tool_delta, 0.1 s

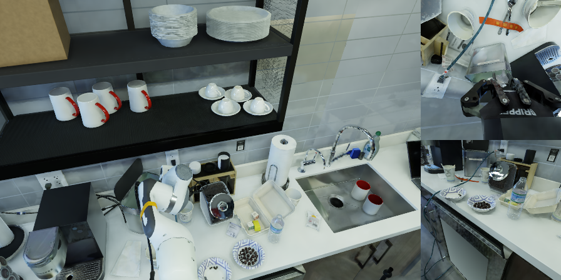R -253 999 817, -47 82 33, -58 0 -82, 37. Camera 1287, 0 63 78, 100 0 0

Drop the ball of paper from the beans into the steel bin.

R440504537499490500463
